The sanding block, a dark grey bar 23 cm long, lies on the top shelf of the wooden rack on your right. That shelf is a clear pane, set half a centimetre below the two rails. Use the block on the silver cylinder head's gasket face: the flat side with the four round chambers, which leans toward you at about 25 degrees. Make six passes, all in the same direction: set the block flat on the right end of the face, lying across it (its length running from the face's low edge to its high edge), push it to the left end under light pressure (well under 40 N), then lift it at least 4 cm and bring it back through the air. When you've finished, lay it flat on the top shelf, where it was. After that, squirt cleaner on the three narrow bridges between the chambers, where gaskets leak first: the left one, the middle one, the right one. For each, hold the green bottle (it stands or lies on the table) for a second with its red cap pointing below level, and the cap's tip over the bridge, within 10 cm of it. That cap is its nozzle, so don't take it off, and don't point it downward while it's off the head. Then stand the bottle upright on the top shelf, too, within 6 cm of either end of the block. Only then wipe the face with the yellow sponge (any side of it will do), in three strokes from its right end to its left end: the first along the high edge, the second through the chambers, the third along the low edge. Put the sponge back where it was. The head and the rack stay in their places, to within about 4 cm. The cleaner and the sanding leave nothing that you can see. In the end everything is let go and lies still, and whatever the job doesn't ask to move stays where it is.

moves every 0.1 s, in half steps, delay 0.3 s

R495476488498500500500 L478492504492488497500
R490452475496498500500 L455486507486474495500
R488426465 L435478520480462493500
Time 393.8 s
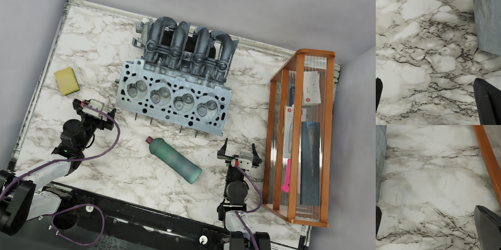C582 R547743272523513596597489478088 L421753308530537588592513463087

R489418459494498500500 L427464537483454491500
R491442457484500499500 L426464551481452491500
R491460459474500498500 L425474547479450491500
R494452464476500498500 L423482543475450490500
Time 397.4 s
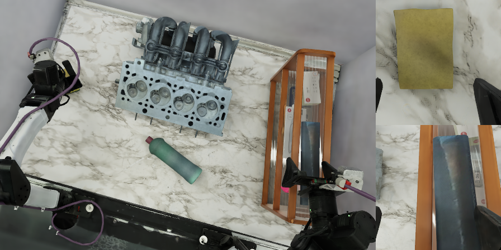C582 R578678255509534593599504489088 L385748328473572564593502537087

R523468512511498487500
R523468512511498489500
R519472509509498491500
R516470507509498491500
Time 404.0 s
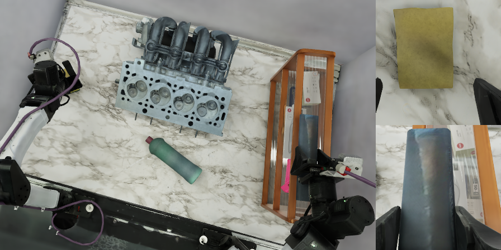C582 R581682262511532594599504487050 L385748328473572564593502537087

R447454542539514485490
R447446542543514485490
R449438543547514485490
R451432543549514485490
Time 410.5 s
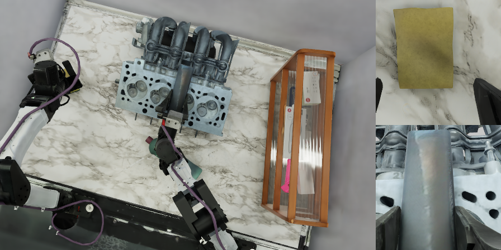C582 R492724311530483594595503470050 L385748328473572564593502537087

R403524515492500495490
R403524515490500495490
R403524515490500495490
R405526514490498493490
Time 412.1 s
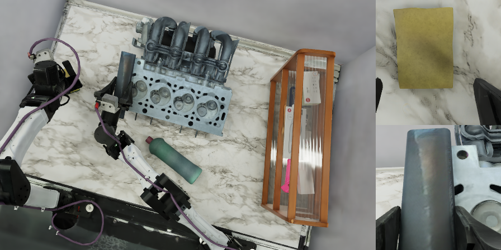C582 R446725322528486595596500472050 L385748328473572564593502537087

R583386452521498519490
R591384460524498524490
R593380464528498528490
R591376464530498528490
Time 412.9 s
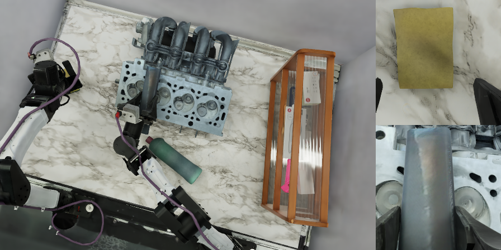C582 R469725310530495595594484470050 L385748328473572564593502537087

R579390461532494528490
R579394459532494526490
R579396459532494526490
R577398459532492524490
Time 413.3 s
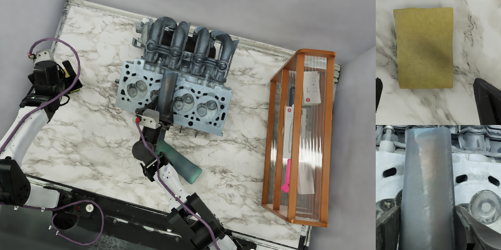C582 R483723305530496595594485470050 L385748328473572564593502537087

R579400461532494524490
R579400461535494522490
R577402461535494522490
R575404461535492520490
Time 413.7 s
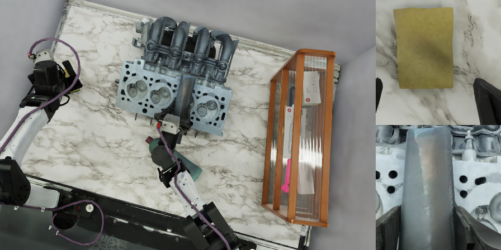C582 R497722301530498595594486470050 L385748328473572564593502537087

R575406461535492520490
R573404463535492518490
R568424471535492518490
R563442480535492516490
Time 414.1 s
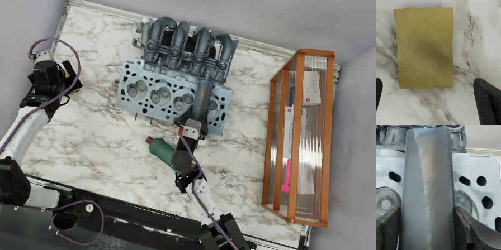C582 R512722297531499595594488469050 L385748328473572564593502537087

R553456488535492514490
R534468498535492512490
R515472509537490513490
R499478514533490510490
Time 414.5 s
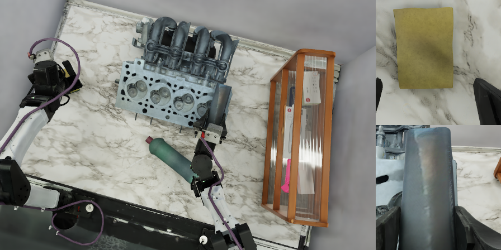C582 R526723294532500595594491468050 L385748328473572564593502537087

R495488512528492508490
R494494506522494505490
R496500506518494505490
R496502506514496503490
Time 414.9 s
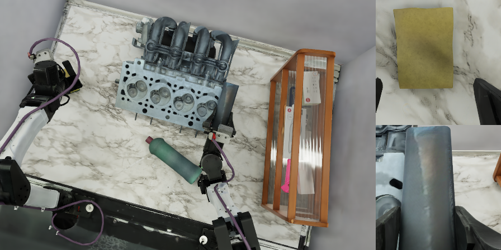C582 R530725296531494595595496469050 L385748328473572564593502537087

R498510506508496503490
R487512507
R477512508
R457512513
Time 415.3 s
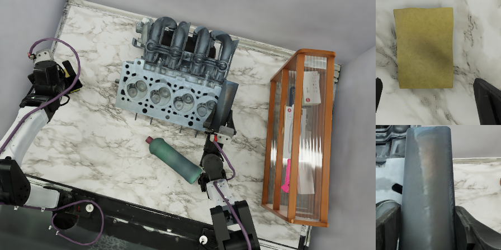C582 R530726298529487595596501470050 L385748328473572564593502537087

R437514516
R417516518494498498490
R400518521492498495490
R400518519492498495490
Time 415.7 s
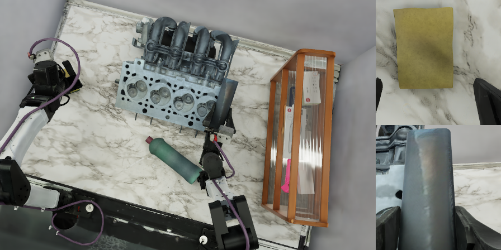C582 R530725299529484594596503471050 L385748328473572564593502537087

R400518519492500495490
R405518518492500495490
R409518518492502493490
R407520518490500493490
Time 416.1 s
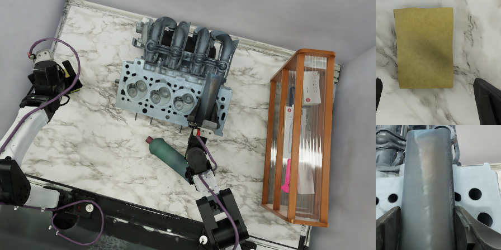C582 R516725304529483594596505471050 L385748328473572564593502537087

R407520518490502493490
R409520516490502493490
R407522516490500493490
R405522516490500493490
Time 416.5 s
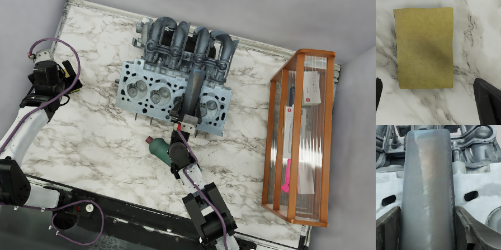C582 R502725308529483594596505471050 L385748328473572564593502537087

R407522516491500491490
R405522516489500491490
R405524516489500491490
R407524514489500491490
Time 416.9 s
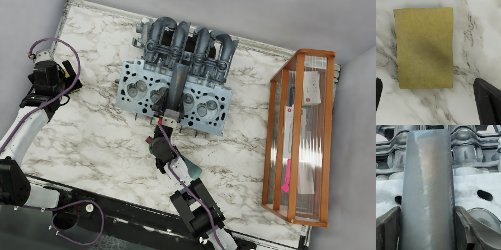C582 R489724313530483594596506471050 L385748328473572564593502537087

R405524516489500491490
R405524516489500489490
R407526514489500489490
R405526514489500489490
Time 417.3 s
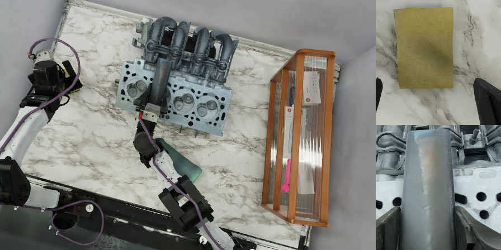C582 R475724317530483594595506471050 L385748328473572564593502537087

R405526514489500489490
R405526514489500489490
R415526510489500489490
R425524507489500487490
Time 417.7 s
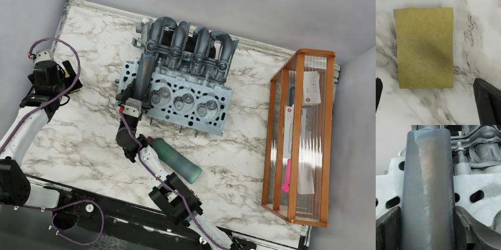C582 R461725321530483594595507471050 L385748328473572564593502537087

R449494488489500487490
R464464469489500487490
R484424445491500489490
R497380428493500489490
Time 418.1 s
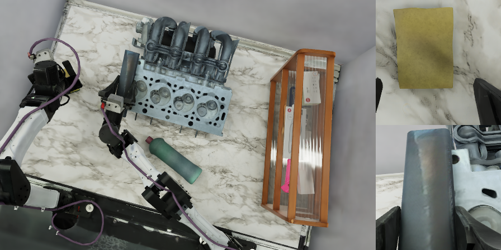C582 R448725324529483594596507471050 L385748328473572564593502537087

R506380436496500494490
R505380450
R498384468513500513490
R496398474515498513490
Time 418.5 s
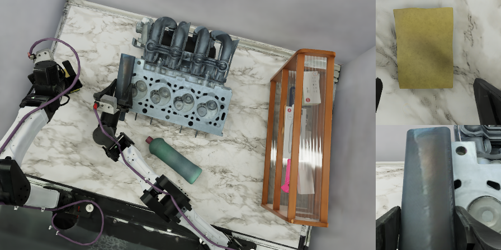C582 R446725320528489595596496471050 L385748328473572564593502537087

R496404474513498513490
R494400474515498515490
R494400476515498515490
R495402480517498517490
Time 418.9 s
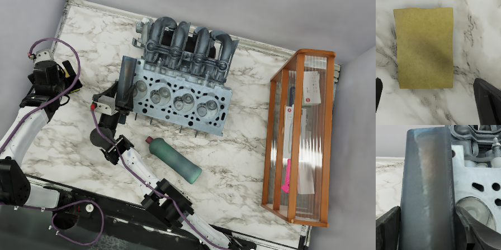C582 R447723318529490595595492470050 L385748328473572564593502537087

R499418488515498515490
R506444496511500513490
R508478503506500506490
R504508504
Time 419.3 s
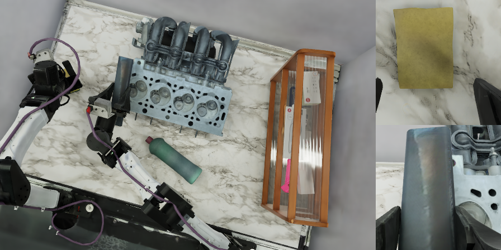C582 R446715316528488595596495471050 L385748328473572564593502537087

R500522506
R498524504
R496520504
R496518504
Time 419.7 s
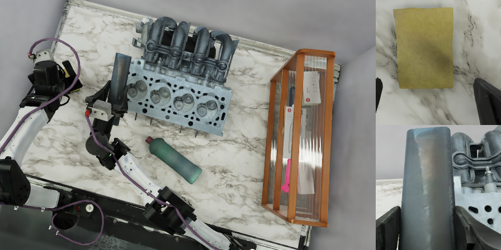C582 R446708314529485594596502471050 L385748328473572564593502537087

R496518504
R496516504
R496516504
R496516504
R496516504
R496516504
R496516504
R496514504
R498514504
R526508494
R557500484
R584492476
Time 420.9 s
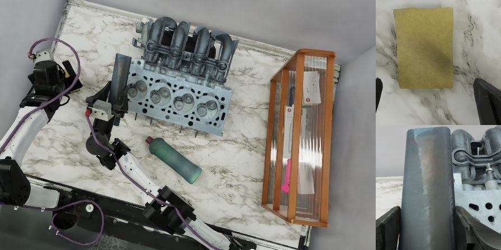C582 R446710315529486595596501471050 L385748328473572564593502537087

R606446473509504511490
R612390476520506523490
R581368481526506528490
R578378479526506528490
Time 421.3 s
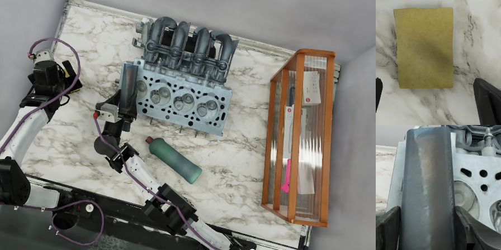C582 R451726312524493597596486475050 L385748328473572564593502537087

R576402475524504524490
R591430466517502517490
R600434467517504515490
R606424471519506517490
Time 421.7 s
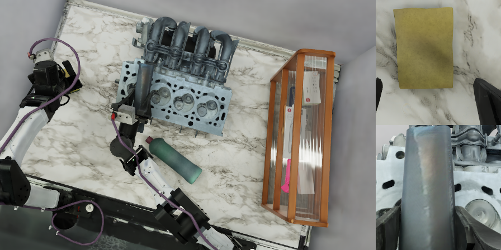C582 R463719311526491596596491473050 L385748328473572564593502537087

R604414471523506520490
R598414469523504522490
R598416467523504520490
R598422467523504520490
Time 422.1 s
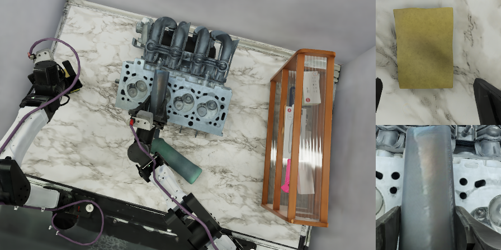C582 R475721306526493596596488474050 L385748328473572564593502537087

R596428468521504517490
R598432469521504517490
R596434468521502515490
R594434468523502516490
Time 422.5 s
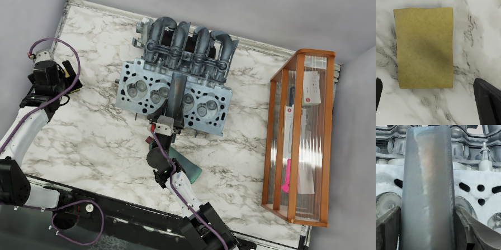C582 R491718301526493596596491473050 L385748328473572564593502537087

R594434468523502514490
R594432468523502514490
R592434468523502514490
R590450478523504514490
